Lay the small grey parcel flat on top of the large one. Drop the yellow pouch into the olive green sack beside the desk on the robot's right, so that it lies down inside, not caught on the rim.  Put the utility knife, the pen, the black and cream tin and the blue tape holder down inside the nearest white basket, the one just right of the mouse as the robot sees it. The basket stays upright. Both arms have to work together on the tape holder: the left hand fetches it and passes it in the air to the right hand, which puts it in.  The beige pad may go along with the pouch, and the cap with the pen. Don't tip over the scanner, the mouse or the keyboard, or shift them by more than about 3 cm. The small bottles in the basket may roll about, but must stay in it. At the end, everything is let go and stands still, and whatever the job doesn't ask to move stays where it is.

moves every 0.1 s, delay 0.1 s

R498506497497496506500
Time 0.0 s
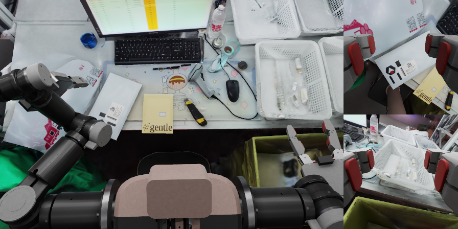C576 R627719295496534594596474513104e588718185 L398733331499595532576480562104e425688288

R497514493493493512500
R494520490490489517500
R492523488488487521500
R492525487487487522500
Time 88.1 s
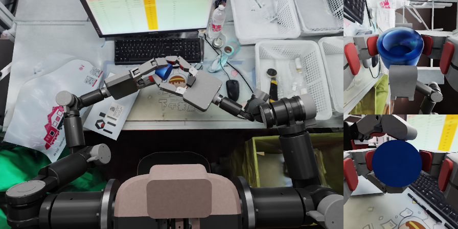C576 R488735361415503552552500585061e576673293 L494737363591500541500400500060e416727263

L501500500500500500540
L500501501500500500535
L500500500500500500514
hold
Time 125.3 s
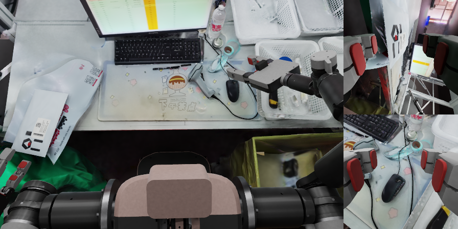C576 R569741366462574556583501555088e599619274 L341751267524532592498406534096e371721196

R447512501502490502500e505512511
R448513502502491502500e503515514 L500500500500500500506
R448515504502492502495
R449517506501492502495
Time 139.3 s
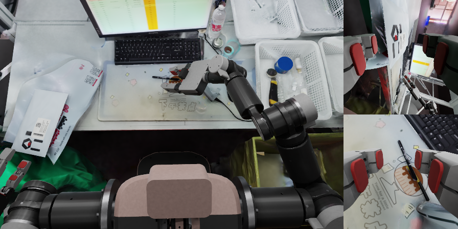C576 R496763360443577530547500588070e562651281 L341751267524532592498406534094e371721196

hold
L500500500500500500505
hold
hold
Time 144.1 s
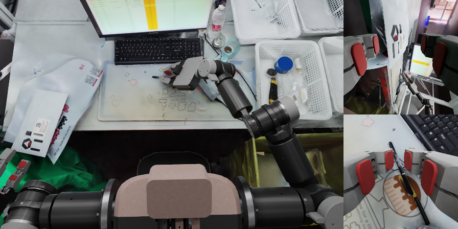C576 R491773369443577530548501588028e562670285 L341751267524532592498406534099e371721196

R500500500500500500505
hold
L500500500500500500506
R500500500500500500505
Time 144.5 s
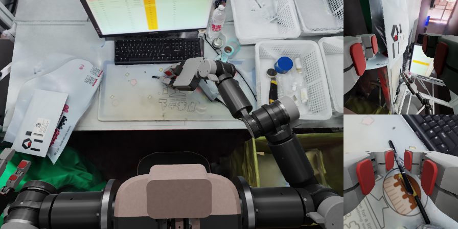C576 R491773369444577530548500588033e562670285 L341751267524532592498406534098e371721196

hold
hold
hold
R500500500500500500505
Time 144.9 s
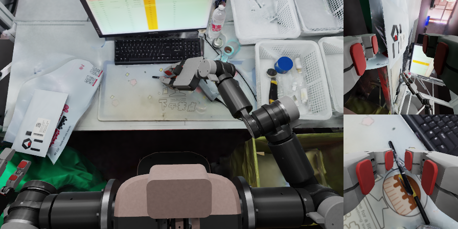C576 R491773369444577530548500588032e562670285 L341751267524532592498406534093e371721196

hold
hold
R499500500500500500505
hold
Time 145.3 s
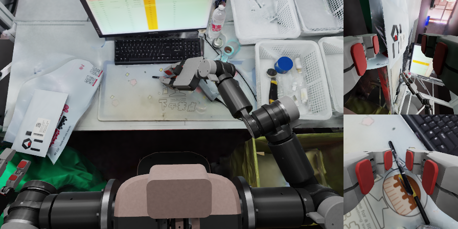C576 R491773369443577530548500588032e562670285 L341751267524532592498406534097e371721196

hold
hold
R500500500500500500505
hold
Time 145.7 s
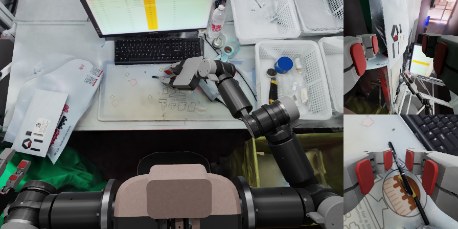C576 R491773369443577530548500588030e562670285 L341751267524532592498406534099e371721196

hold
R501506500500500500505
R501512499 L500500500500500500505
R501511499
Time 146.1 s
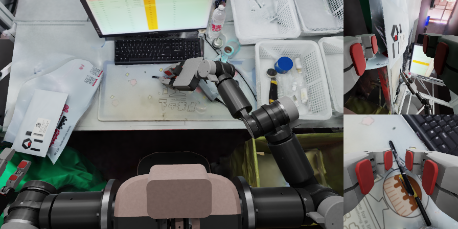C576 R491775369443577530548501588027e563671285 L341751267524532592498406534095e371721196

R501507499
R500505500500500500492 L500500500500500500505
R500504500500499500487
R500500500500500500500
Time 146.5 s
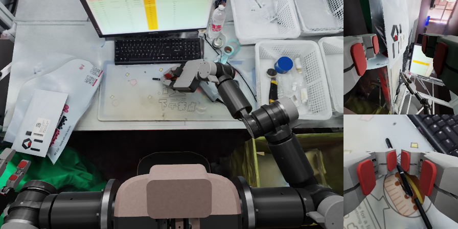C576 R491776370443576531548500588015e563672286 L341751267524532592498406534093e371721196

R500500500500500500500 L500500500500500500506
R503504501
hold
L500500500500500500506
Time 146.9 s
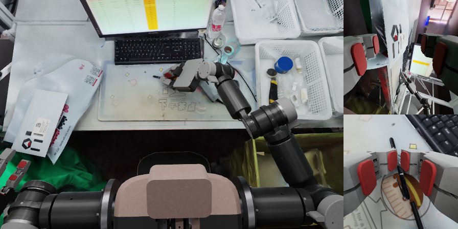C576 R491777369443576530548501588017e563673286 L341751267524532592498406534098e371721196

R500500500500500500494
R501499500500500500493
R501501501500500500514 L500500500500500500507
R500503501500500500510
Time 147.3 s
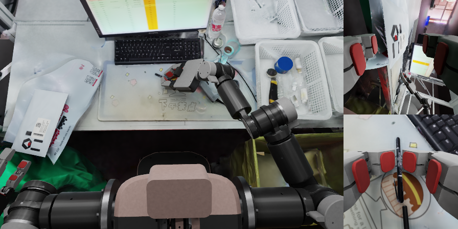C576 R491777369443576530547500588016e563673286 L341751267524532592498406534095e371721196

R500502500500500500494
R500502499500500500494 L500500500500500500505
hold
hold
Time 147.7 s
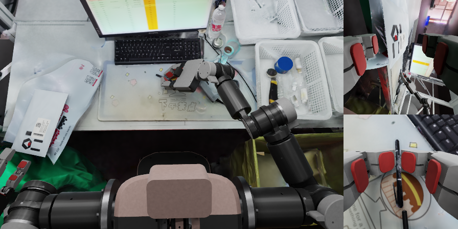C576 R491778369443576530548501588006e563674286 L341751267524532592498406534092e371721196

R500500500500500500505 L500500500500500500505
hold
R500497500
R500496500 L500500501500500500505
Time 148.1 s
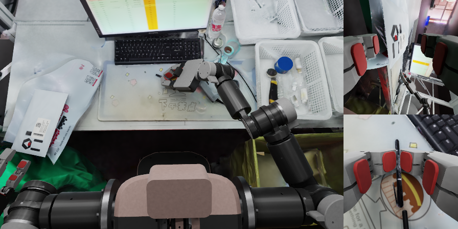C576 R491778369443576530548501588008e563673286 L341751267524532592498406534097e371721196

R500494499
R500492498
R501488495
R500484492
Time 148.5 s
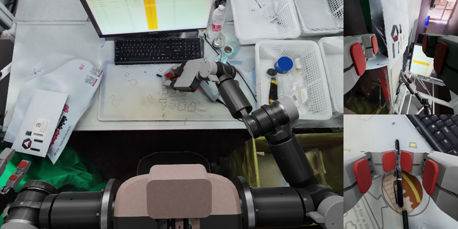C576 R492775368443577530548501588008e563668285 L341751267524532592498406534099e371721196

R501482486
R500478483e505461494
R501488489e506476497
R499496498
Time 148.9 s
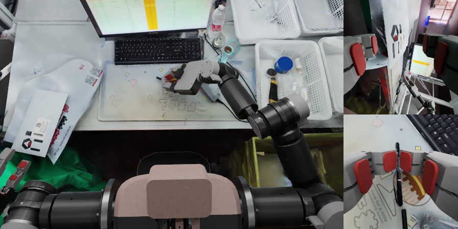C576 R491767362443577530547500588008e563657283 L341751267524532592498406534095e371721196

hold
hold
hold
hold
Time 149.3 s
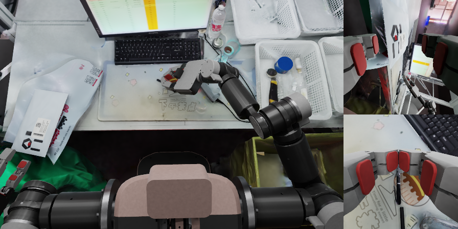C576 R491767362443577530548500588008e563656283 L341751267524532592498406534094e371721196

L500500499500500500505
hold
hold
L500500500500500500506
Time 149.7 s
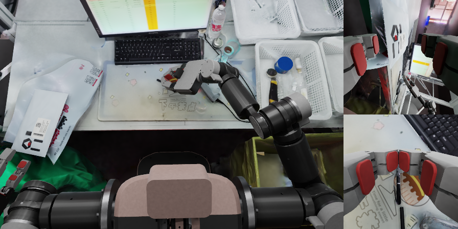C576 R491767362443577530548500588008e563656283 L341751267524532592498406534099e371721196

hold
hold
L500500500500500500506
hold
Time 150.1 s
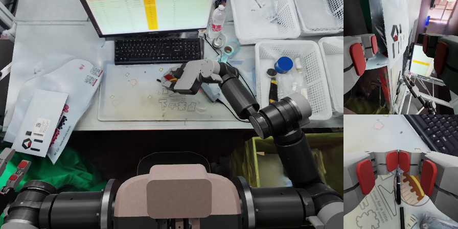C576 R491767362443577530548500588008e563656283 L341751267524532592498406534096e371721196

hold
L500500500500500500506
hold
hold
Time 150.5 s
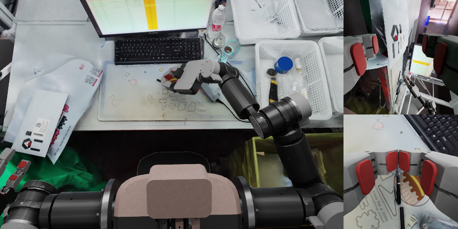C576 R491767362443577530548500588008e563656283 L341751267524532592498406534095e371721196

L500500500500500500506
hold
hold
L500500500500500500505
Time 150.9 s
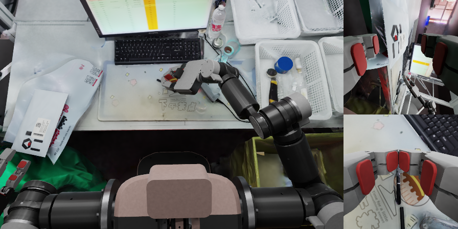C576 R491767362443577530548500588008e563653282 L341751267524532592498406534098e371721196

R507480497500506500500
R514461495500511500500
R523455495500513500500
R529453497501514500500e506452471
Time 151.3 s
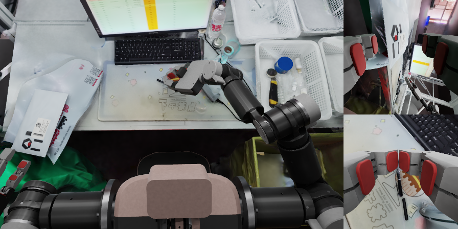C576 R498755361448577537560501580008e563642276 L341751267524532592498406534098e371721196

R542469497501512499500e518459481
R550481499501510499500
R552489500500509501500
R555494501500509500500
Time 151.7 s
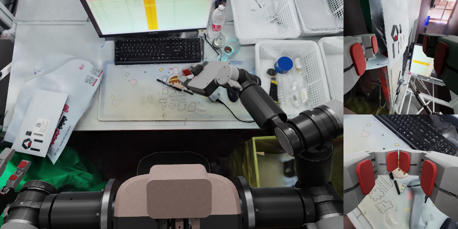C576 R518745361455577546572500570008e571627269 L341751267524532592498406534094e371721196

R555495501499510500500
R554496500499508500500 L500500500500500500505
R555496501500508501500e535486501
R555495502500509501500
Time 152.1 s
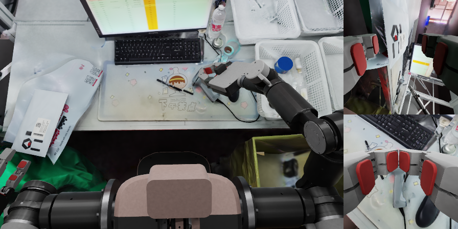C576 R545743362463577552581500558008e585619269 L341751267524532592498406534097e371721196

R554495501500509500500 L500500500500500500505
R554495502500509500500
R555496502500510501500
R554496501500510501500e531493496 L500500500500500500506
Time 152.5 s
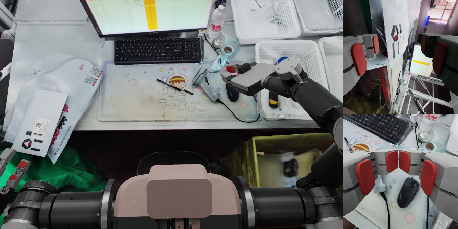C576 R569741364470577557589501546008e597615268 L341751267524532592498406534097e371721196

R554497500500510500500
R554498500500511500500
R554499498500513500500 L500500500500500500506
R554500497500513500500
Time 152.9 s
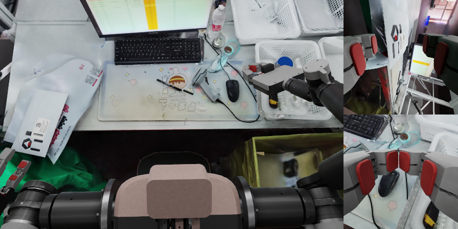C576 R590741364480577561595500531008e606614267 L341751267524532592498406534096e371721196

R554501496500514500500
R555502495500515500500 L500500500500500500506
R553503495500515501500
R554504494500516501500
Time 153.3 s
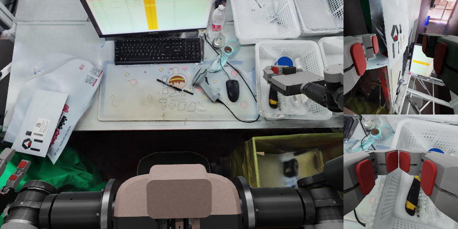C576 R617742363496577564600500506008e613613266 L341751267524532592498406534095e371721196

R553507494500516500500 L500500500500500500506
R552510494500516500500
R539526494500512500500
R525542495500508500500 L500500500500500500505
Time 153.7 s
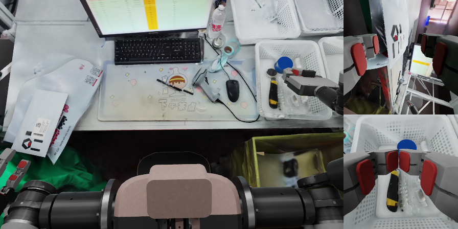C576 R639749361511576564599499485008e629622266 L341751267524532592498406534098e371721196

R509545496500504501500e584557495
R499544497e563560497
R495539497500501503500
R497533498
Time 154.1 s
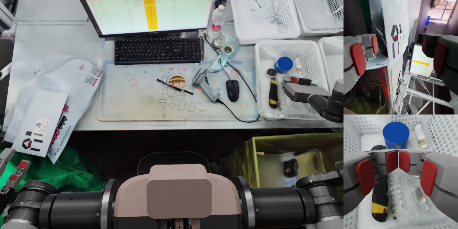C576 R639765360511576564599500483008e650638267 L341751267524532592498406534098e371721196

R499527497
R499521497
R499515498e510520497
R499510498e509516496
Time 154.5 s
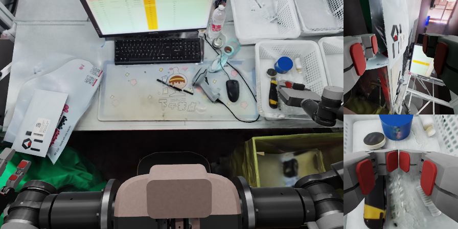C576 R638774360510577564599500484008e655649268 L341751267524532592498406534094e371721196

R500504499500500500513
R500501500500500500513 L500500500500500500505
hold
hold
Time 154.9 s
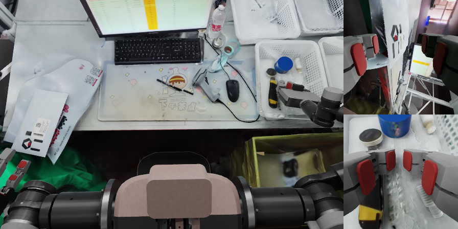C576 R639775360511576563599500483018e656651268 L341751267524532592498406534096e371721196

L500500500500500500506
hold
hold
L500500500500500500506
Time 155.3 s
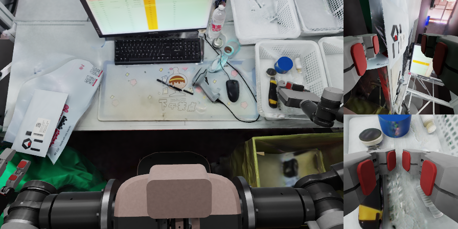C576 R639775360511576563599500483020e656651268 L341751267524532592498406534098e371721196

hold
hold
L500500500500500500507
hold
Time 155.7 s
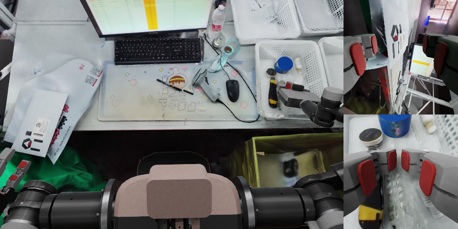C576 R639775360511576564599500483021e656651268 L341751267524532592498406534097e371721196

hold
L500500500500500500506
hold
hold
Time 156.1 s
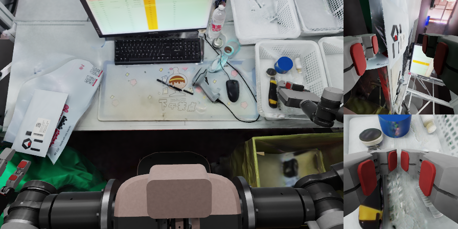C576 R639775360511576564599500483019e656651268 L341751267524532592498406534093e371721196

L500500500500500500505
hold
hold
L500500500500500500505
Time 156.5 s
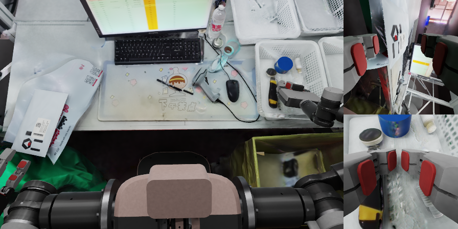C576 R639775360511576564599500483017e656651268 L341751267524532592498406534098e371721196

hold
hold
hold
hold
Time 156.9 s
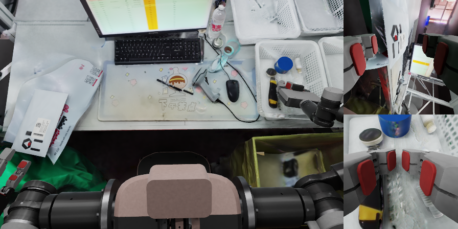C576 R639775360511576564599500483018e656651268 L341751267524532592498406534096e371721196

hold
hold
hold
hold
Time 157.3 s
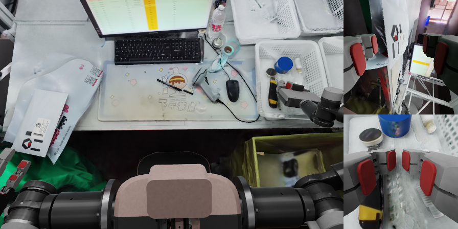C576 R639775360511576564599500483019e656651268 L341751267524532592498406534095e371721196

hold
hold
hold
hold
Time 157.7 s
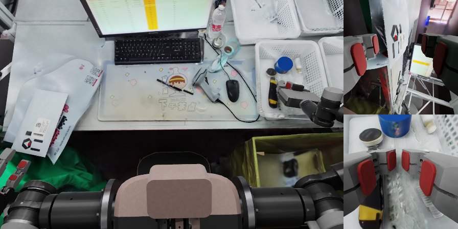C576 R639775360511576564599500483021e656651268 L341751267524532592498406534096e371721196

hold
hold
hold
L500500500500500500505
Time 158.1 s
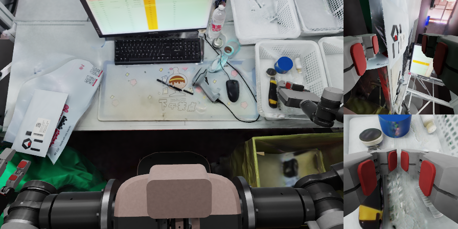C576 R639775360511576564599500483020e656651268 L341751267524532592498406534099e371721196

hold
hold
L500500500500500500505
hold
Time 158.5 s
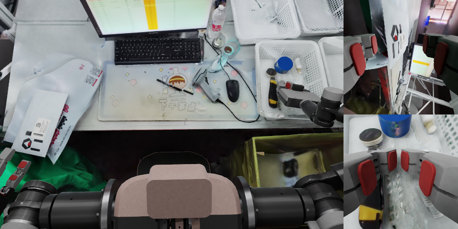C576 R639775360511576564599500483018e656651268 L341751267524532592498406534095e371721196

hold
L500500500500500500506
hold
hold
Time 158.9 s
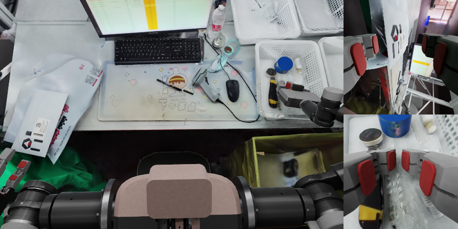C576 R639775360511576564599500483018e656651268 L341751267524532592498406534093e371721196

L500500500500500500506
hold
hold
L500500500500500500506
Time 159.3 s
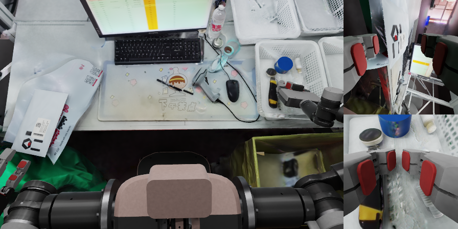C576 R639775360511576564599500483020e656651268 L341751267524532592498406534099e371721196

hold
hold
L500500500500500500506
hold
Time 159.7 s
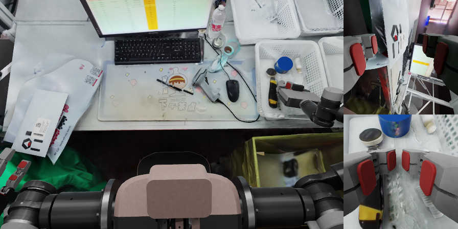C576 R639775360511576564599500483020e656651268 L341751267524532592498406534097e371721196

hold
L500500500500500500505
hold
hold
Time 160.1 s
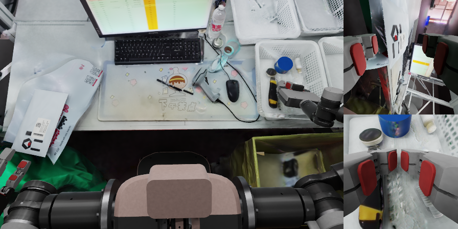C576 R639775360511576564599500483020e656651268 L341751267524532592498406534095e371721196

hold
hold
hold
hold
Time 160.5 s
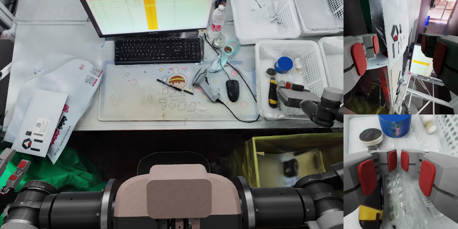C576 R639775360511576564599500483018e656651268 L341751267524532592498406534096e371721196

hold
hold
hold
L500500500500500500505
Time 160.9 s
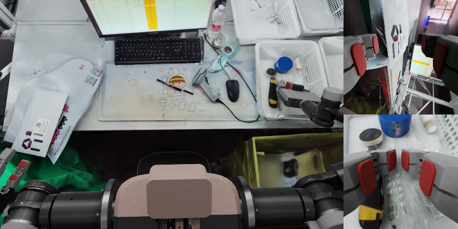C576 R639775360511576564599500483017e656651268 L341751267524532592498406534099e371721196

hold
hold
L500500500500500500506
hold
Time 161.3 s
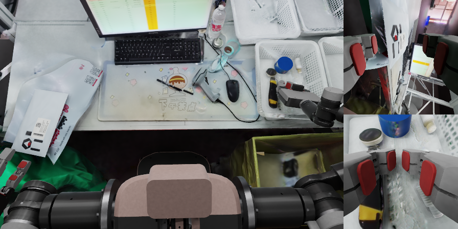C576 R639775360511576564599500483019e656651268 L341751267524532592498406534096e371721196

hold
L500500500500500500506
hold
hold
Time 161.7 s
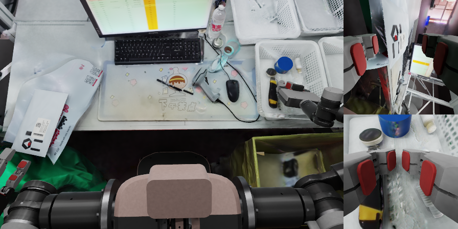C576 R639775360511576564599500483020e656651268 L341751267524532592498406534096e371721196

L500500500500500500507
hold
hold
L500500500500500500506
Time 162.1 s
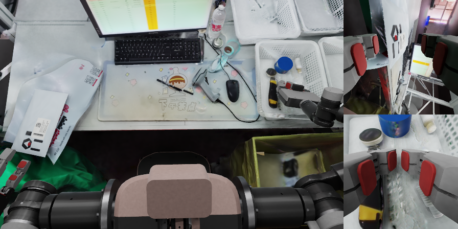C576 R639775360511576564599500483021e656651268 L341751267524532592498406534100e371721196

hold
hold
L500500500500500500505
hold
